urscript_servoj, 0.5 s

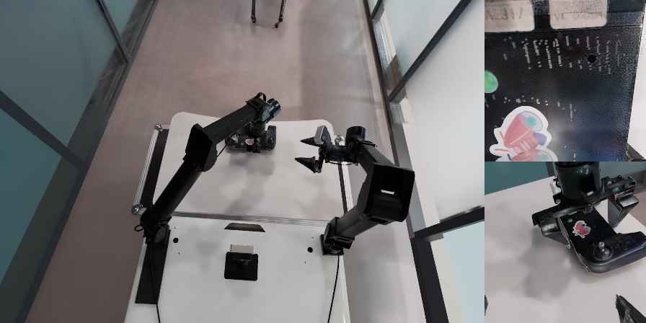R joints -12 85 47 -32 -70 -64, 302 -190 128, 25 90 -35, 94 -32 -14, 86. L joints -42 147 137 -75 -7 -127, 400 -26 19, 10 3 -99, 99 -7 10, 86. Camera -174 5 920, 47 2 -88, 6 -100 1
servoj([-0.2172, 1.4889, 0.8227, -0.5528, -1.2224, -1.1135]) # right
rq_move(4) # right
servoj([-0.7303, 2.5680, 2.3909, -1.3056, -0.1287, -2.2153]) # left
rq_move(4) # left

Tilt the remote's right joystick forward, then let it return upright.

rq_move(0) # right
servoj([-0.7275, 2.5685, 2.4383, -1.3436, -0.1457, -2.2177]) # left
rq_move(0) # left
